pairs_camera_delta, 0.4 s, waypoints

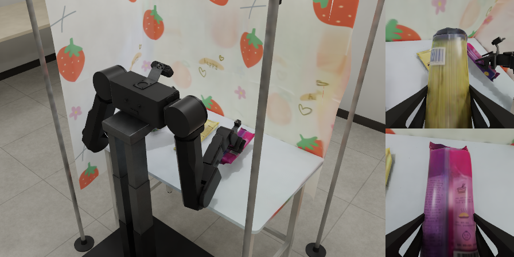R 199 89 1929, 33 38 87, 84 30 -45, 77. L -58 -75 2010, 86 37 35, 29 19 -94, 65. Camera 1225, 0 -83 -56

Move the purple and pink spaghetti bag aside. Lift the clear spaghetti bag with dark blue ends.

R: position x=+33 y=+6 z=+29 rotation rx=+2.6 ry=+6.8 rz=+2.8 grip=-40 | L: position x=+42 y=-53 z=-44 rotation rx=-2.9 ry=+13.7 rz=-11.4 grip=-40
